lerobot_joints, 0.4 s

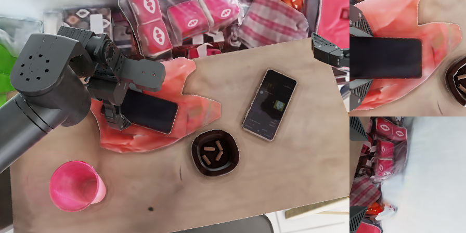R joints 4 -16 -21 -138 8 74 46, 488 -340 167, 78 22 -58, 28 -96 1, 108. L joints -53 36 -68 -98 -22 30 -85, 425 90 30, -5 -15 -99, -90 44 -2, 75. Camera 168 31 782, 28 -4 -96, -16 -99 0
{"right_j1.pos": 3.7, "right_j2.pos": -15.8, "right_j3.pos": -20.6, "right_j4.pos": -138.2, "right_j5.pos": 8.0, "right_j6.pos": 73.8, "right_j7.pos": 46.3, "right_grip.pos": 100, "left_j1.pos": -53.1, "left_j2.pos": 36.1, "left_j3.pos": -67.8, "left_j4.pos": -98.0, "left_j5.pos": -21.7, "left_j6.pos": 30.0, "left_j7.pos": -85.2, "left_grip.pos": 70}

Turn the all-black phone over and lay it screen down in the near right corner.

{"right_j1.pos": 4.0, "right_j2.pos": -16.6, "right_j3.pos": -22.4, "right_j4.pos": -138.3, "right_j5.pos": 3.7, "right_j6.pos": 71.4, "right_j7.pos": 52.5, "right_grip.pos": 100, "left_j1.pos": -55.3, "left_j2.pos": 38.4, "left_j3.pos": -65.2, "left_j4.pos": -101.9, "left_j5.pos": -16.0, "left_j6.pos": 32.1, "left_j7.pos": -86.6, "left_grip.pos": 57}
